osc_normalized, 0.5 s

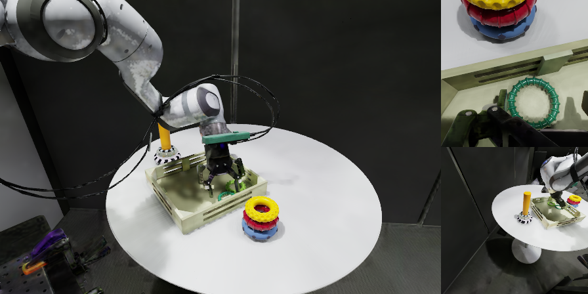R 618 -56 29, -27 -55 -79, -91 42 2, 84. Camera 187 -489 531, 60 64 -48, 72 -69 0

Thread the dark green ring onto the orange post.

[-0.009, -0.009, -0.021, -0.001, -0.002, 0.006, -0.89]
